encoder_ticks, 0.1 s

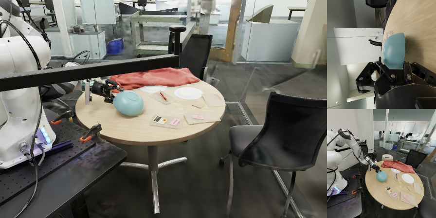R joints 82 65 -46 -123 -40 131 60, 494 33 94, 36 -91 -19, -5 19 -98, 64. Camera -281 -802 632, 71 51 -49, 58 -82 0
2980,2793,1529,650,1595,3539,2728,64

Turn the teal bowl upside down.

2931,2727,1536,622,1606,3605,2689,82
